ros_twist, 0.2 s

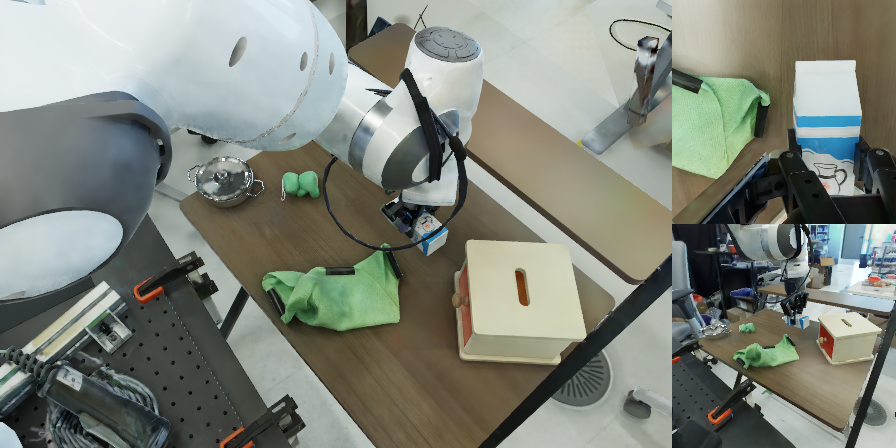R 675 14 89, 3 -2 -100, 100 8 3, 37. Camera 324 -296 791, 29 45 -84, 84 -54 0

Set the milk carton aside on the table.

twist: {linear: {x: 0.055, y: -0.005, z: -0.097}, angular: {x: 0.01, y: 0.00, z: -0.08}}
gripper: {position: 0.000}
